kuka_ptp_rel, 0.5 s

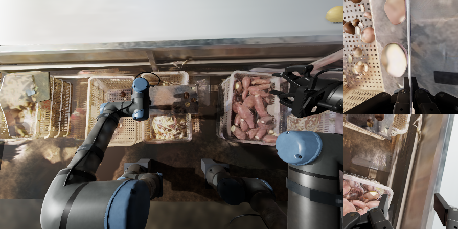R joints -95 -73 -105 -61 108 -109, 480 -368 708, 52 26 -82, 79 23 57, 62. L joints -87 -106 -117 -53 105 3, 474 238 323, -12 25 -96, -3 -97 -25, 4. Camera 308 3 1171, 12 3 -99, 0 -100 -3

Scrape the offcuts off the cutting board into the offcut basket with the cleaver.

R: GRIP(62.3)
L: PTP_REL {A1 3.10, A2 0.38, A3 -0.79, A4 1.29, A5 0.29, A6 3.19}
L: GRIP(0.0)
